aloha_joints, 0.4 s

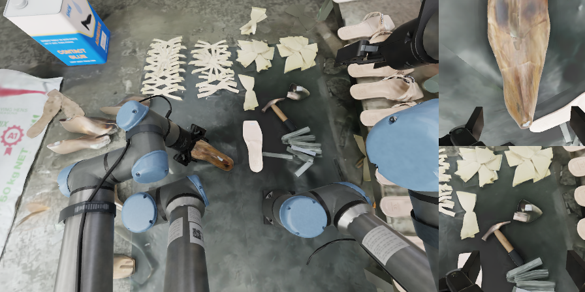R joints -73 -55 -113 -76 82 16, 379 -317 410, 46 -2 -89, -4 -100 0, 88. L joints -69 -52 -147 -86 68 -37, 218 81 121, -8 -44 -89, 88 -46 14, 88. Camera 88 -3 751, 23 2 -97, 2 -100 -2
[-1.208, -0.906, -2.559, -1.506, 1.185, -0.654, 1.00, -1.282, -0.958, -1.975, -1.319, 1.425, 0.272, 1.00]

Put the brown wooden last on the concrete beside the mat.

[-1.321, -1.091, -2.710, -1.137, 1.133, -0.776, 1.00, -1.282, -0.958, -1.975, -1.319, 1.425, 0.272, 1.00]
